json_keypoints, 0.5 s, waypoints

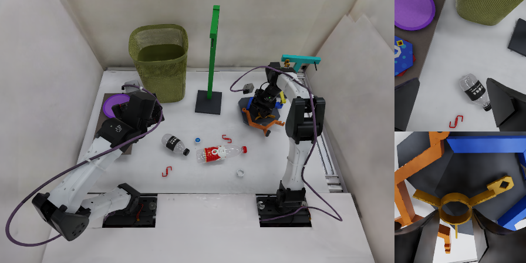R 425 -281 61, 5 23 -97, 92 -39 -4, 44. L 271 236 263, 83 18 -53, 29 -95 12, 90. Camera -190 44 943, 50 -1 -87, -1 -100 0
{"right": {"points": [418.9, -309.2, 177.8, 395.7, -268.6, 62.7, 454.9, -293.5, 59.9]}, "left": {"points": [171.7, 214.3, 327.2, 286.7, 184.0, 270.0, 255.2, 288.3, 256.7]}}

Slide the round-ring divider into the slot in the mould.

{"right": {"points": [427.1, -310.9, 168.4, 427.3, -279.2, 52.3, 445.8, -286.9, 51.9]}, "left": {"points": [171.7, 214.2, 327.3, 286.7, 183.9, 270.1, 255.2, 288.2, 256.8]}}
